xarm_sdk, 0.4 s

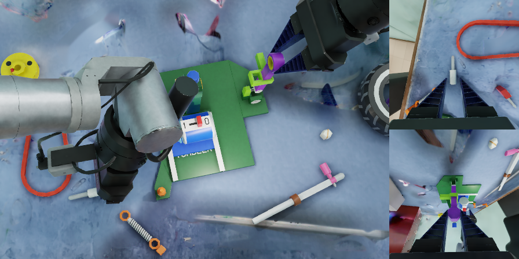R 465 -162 157, -11 47 -87, -98 -21 1, 30. L 276 146 18, -29 40 -87, 95 18 -24, 34. Camera 155 -2 858, 27 -3 -96, -1 -100 3
right.set_servo_cartesian([464.8, -161.9, 157.1, 179.6, 29.1, -77.8])
right.set_gripper_position(246)
left.set_servo_cartesian([276.0, 145.8, 17.8, -164.8, -25.5, 94.2])
left.set_gripper_position(278)

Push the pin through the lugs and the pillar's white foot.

right.set_servo_cartesian([464.7, -161.7, 157.3, 179.6, 29.1, -77.9])
right.set_gripper_position(0)
left.set_servo_cartesian([274.9, 146.5, 16.7, -164.7, -25.7, 94.3])
left.set_gripper_position(130)
